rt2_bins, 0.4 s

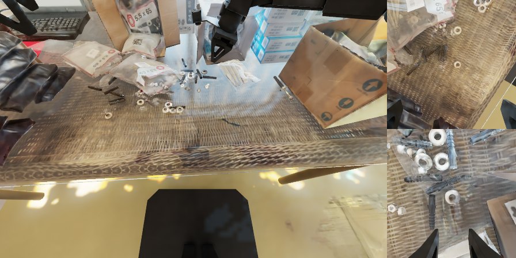R 665 -47 69, 4 27 -96, 99 -12 1, 30. L 481 290 248, 11 -18 -98, -87 -49 -1, 99. Base. Camera 219 26 332, 50 0 -86, 0 -100 0

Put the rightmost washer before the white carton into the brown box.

0 131 130 120 128 128 128 177 128 128 128 128 128 128 3 128 128 128
